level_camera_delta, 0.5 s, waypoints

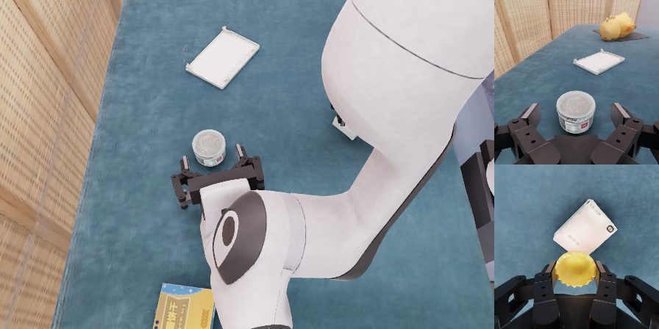R 201 598 406, 1 98 -20, 100 -2 -1, 44. L -60 602 326, -23 37 90, 97 0 25, 85. Camera 665, 0 89 46, 100 0 0

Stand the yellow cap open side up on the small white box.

R511506523500500500460 L499505511500500500500
